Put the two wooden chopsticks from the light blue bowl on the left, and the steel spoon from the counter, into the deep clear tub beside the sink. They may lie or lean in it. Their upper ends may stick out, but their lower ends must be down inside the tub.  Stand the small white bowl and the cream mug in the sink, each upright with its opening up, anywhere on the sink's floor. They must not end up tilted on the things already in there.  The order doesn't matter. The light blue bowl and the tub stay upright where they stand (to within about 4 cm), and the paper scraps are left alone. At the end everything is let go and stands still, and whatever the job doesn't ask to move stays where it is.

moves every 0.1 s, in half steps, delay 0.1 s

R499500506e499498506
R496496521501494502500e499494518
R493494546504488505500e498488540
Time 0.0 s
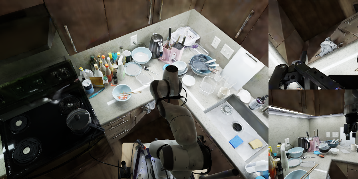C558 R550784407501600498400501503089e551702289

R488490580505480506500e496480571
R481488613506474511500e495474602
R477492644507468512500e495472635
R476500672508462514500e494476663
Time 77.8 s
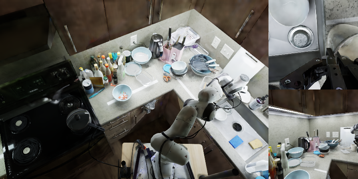C558 R709847449510599512461493592006e603762375

R500416464
R496432468
R489454476
R487478483
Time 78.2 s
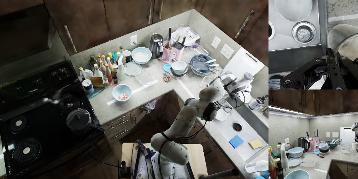C558 R711838446511599513462492592006e603758374

R486494485
R487498490
R488496491
R490494493
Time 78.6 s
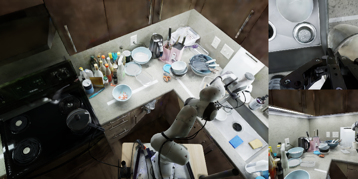C558 R711837445510599512461493592006e602756374

R495494494
R498496494
R502500496
R504502499
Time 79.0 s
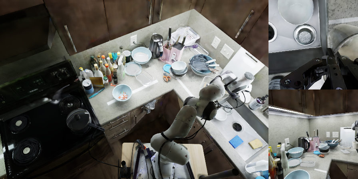C558 R709835444509599511461493592006e601753374

R504504502
R505504504
R504502505
R504500505
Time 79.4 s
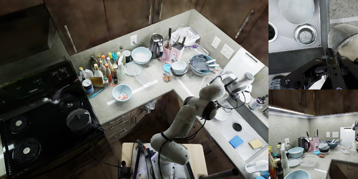C558 R709836443510599512461493592006e600753374

R502500503
R502500503
R502500503
R504500502
R504500502
R504500502
R504500502
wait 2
R503504500
R502504499
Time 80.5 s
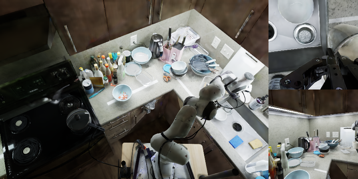C558 R709835444510599512461493592006e600753374

R502504499
R500504500
hold
hold
hold
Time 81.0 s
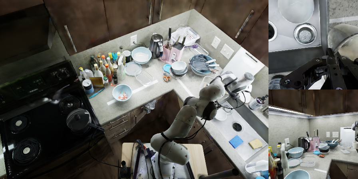C558 R710836444510599512461493592006e601753374

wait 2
R502506470
R503512442
R503518415
R499518397
R493512392
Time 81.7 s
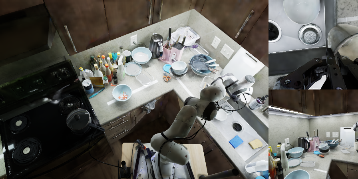C558 R712839438511599511461494592006e601752373

R485508393
R480506395
R478506396504498502495
R476508397507498502495
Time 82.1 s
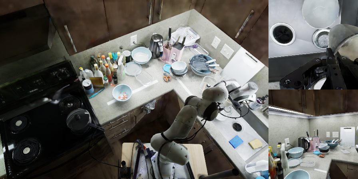C558 R714842423511599509461496592006e600747371

R476508397507498502495
R476510397508498501495
R478510396508500501495
R478510399508500501495
